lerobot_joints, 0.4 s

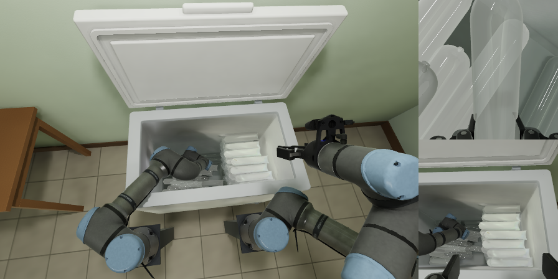R joints -47 -32 -113 -102 72 39, 259 -312 1126, 48 3 -87, 1 -100 -3, 88. L joints 53 25 38 22 74 23, 513 139 73, 24 18 -96, 83 48 29, 42. Camera 78 1 1688, 38 -9 -92, -11 -99 5
{"right_j1.pos": -47.2, "right_j2.pos": -32.0, "right_j3.pos": -113.0, "right_j4.pos": -101.7, "right_j5.pos": 72.4, "right_j6.pos": 38.8, "right_grip.pos": 100, "left_j1.pos": 53.5, "left_j2.pos": 25.4, "left_j3.pos": 37.5, "left_j4.pos": 21.7, "left_j5.pos": 73.7, "left_j6.pos": 23.4, "left_grip.pos": 48}

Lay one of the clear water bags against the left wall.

{"right_j1.pos": -47.2, "right_j2.pos": -32.0, "right_j3.pos": -113.0, "right_j4.pos": -101.7, "right_j5.pos": 72.4, "right_j6.pos": 38.8, "right_grip.pos": 100, "left_j1.pos": 53.4, "left_j2.pos": 24.3, "left_j3.pos": 39.1, "left_j4.pos": 21.1, "left_j5.pos": 73.7, "left_j6.pos": 23.3, "left_grip.pos": 1}
